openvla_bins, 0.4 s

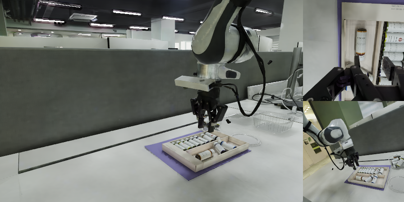R 189 90 648, -2 98 22, -55 -19 82, 37. Camera 350, -1 -98 -22

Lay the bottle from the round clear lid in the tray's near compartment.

128 129 128 127 128 128 114
